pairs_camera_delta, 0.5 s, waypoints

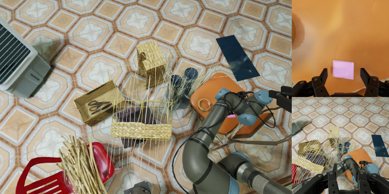R 395 -15 454, -19 -25 95, 95 -29 11, 40. L 584 112 1045, 0 35 94, 97 -22 8, 80. Camera 1487, 0 -35 -94

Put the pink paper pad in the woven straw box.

R: position x=+0 y=+0 z=+0 grip=+1 | L: position x=-1 y=+2 z=+5 rotation rx=-0.1 ry=-0.1 rz=+0.0 grip=-4
